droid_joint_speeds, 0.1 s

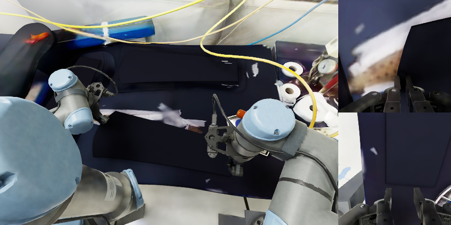R joints -26 -57 -140 -73 90 -24, 226 -147 141, -1 0 -100, 100 -4 -1, 32. L joints -58 -90 -141 -38 90 53, 364 379 22, 0 0 -100, -37 -93 0, 9. Camera 72 1 758, 44 10 -89, 11 -99 -6

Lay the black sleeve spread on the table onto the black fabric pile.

[0.45, -0.49, -0.43, 0.91, 0.00, 0.45, 0.64, 0.00, 0.00, 0.00, 0.00, 0.00, 0.00, 1.00]
